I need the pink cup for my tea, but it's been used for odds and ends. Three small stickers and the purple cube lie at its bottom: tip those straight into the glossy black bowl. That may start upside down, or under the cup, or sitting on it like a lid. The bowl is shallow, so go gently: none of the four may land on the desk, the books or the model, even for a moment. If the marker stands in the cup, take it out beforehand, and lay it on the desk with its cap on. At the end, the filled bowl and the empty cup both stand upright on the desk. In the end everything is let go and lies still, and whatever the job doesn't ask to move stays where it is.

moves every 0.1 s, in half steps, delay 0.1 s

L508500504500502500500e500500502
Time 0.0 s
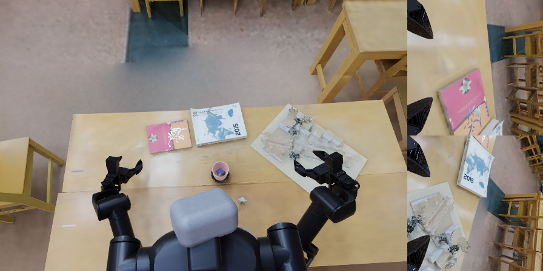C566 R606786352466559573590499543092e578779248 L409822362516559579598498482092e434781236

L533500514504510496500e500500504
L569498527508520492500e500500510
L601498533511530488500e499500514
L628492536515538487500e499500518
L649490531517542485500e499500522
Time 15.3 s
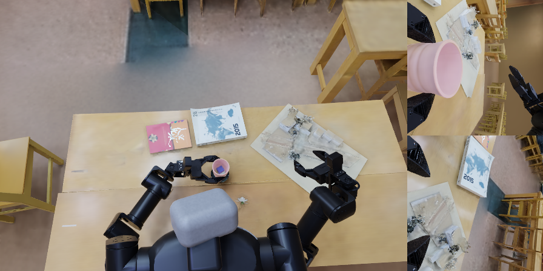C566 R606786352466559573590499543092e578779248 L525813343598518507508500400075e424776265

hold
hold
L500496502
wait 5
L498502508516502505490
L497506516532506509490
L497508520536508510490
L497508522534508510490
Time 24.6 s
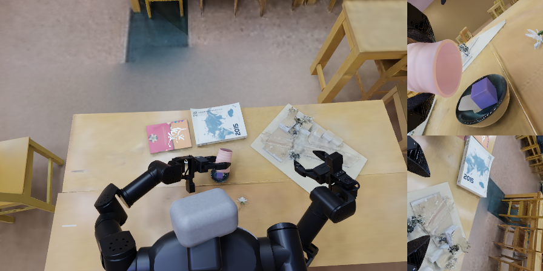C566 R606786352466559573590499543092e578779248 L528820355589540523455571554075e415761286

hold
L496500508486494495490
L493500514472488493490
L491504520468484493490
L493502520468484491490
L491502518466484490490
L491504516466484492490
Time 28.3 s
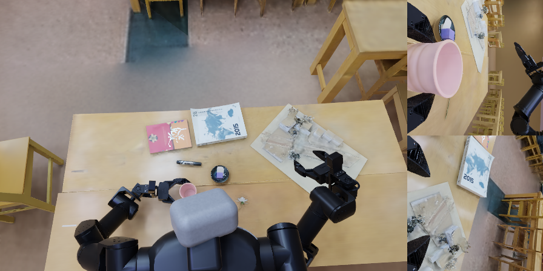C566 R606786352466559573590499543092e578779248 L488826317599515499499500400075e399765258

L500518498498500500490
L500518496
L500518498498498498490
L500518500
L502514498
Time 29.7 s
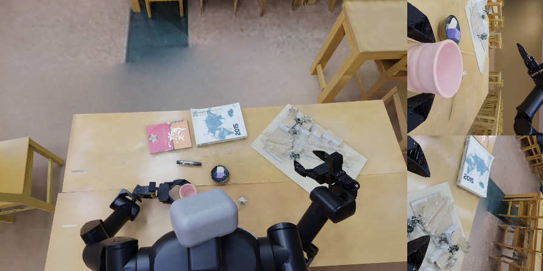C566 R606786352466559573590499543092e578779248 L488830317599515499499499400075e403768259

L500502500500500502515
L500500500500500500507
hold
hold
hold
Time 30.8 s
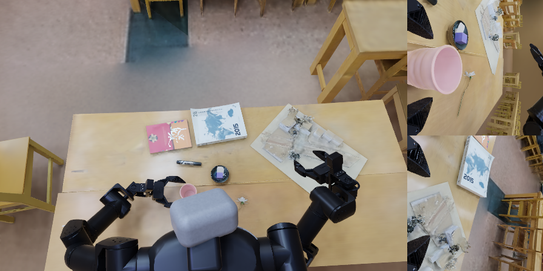C566 R606786352466559573590499543092e578779248 L480826317595532500500499400092e389756256

L468452499503502532500
L474450499503502532500
L476450501502502534500
L476450501502502534500
L476448503504502534500
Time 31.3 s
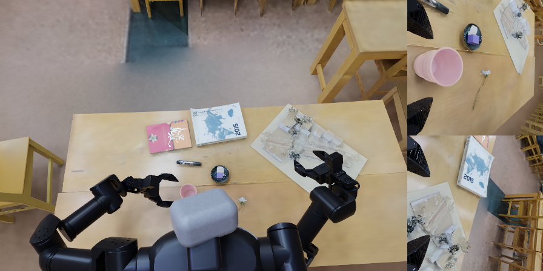C566 R606786352466559573590499543092e578779248 L472816316581559499500498400092e376737254

L486466505503502520500
L500482506
L498498500
hold
hold
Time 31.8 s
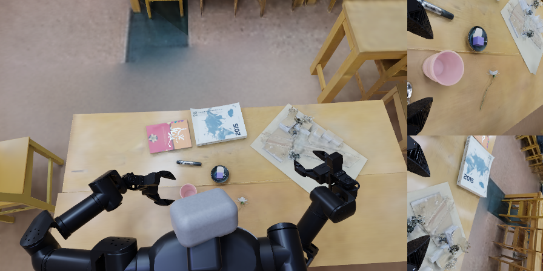C566 R606786352466559573590499543092e578779248 L469811317573568499499500400092e374731254

hold
hold
hold
hold
hold
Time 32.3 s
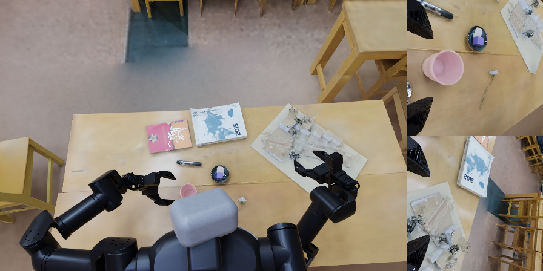C566 R606786352466559573590499543092e578779248 L469811317573568499499500400092e374731254

hold
hold
hold
hold
hold
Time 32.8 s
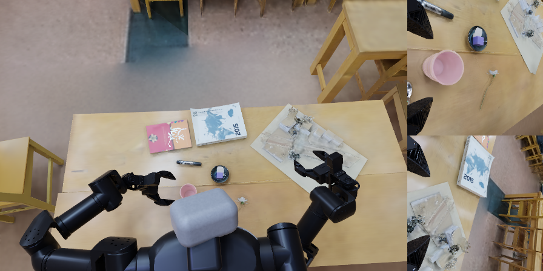C566 R606786352466559573590499543092e578779248 L469811317573568499499500400092e374731254

done
